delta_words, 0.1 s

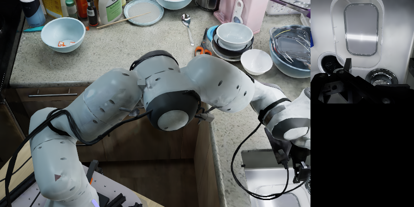R 457 1122 544, 4 98 -19, -7 19 98, 88. Camera 1137, 0 81 59, 100 0 0

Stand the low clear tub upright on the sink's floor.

R left 13 down 5 near 3 tipnear 1 tipleft 1 close 1
